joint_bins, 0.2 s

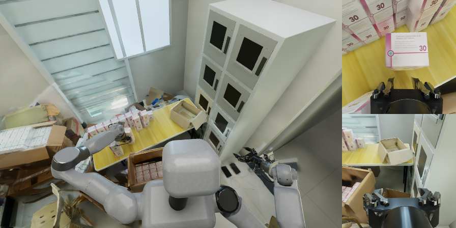R joints -132 51 110 122 49 -33 -53, 300 -445 264, 74 32 -60, 40 -92 0, 88. L joints -52 -33 107 -93 -134 42 -28, 532 351 87, 26 -1 -97, -6 -100 0, 41. Camera -119 21 1212, 63 -3 -77, -8 -100 -2

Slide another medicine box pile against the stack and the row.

128 128 128 128 128 128 128 255 134 125 128 131 130 123 131 116
